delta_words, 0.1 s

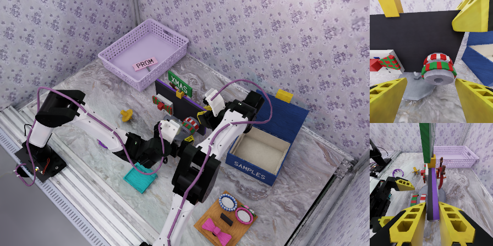R 58 880 645, -66 48 58, 66 -1 75, 19. L -22 956 617, 59 27 77, 79 2 -61, 84. Camera 1057, 0 82 57, 100 1 0

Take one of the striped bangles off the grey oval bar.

R right 0 tipaway 0 close 1 L right 19 up 8 away 1 tipnear 1 cw 1 tipright 2 open 1
